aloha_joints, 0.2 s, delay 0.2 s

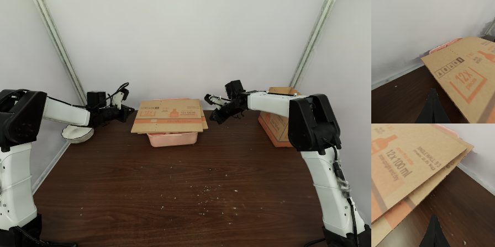R joints 21 137 114 -28 -21 -23, 547 -127 74, 42 54 -73, 78 -62 -1, 0. L joints -6 121 73 23 24 11, 561 266 106, 78 -50 -38, -54 -84 1, 0. Camera -113 -14 582, 77 2 -64, 2 -100 0
[-0.113, 2.110, 1.279, 0.406, 0.424, 0.187, 0.00, 0.367, 2.397, 1.986, -0.484, -0.367, -0.396, 0.00]

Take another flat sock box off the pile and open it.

[-0.114, 2.118, 1.279, 0.409, 0.421, 0.186, 0.00, 0.367, 2.397, 1.986, -0.484, -0.367, -0.396, 0.00]
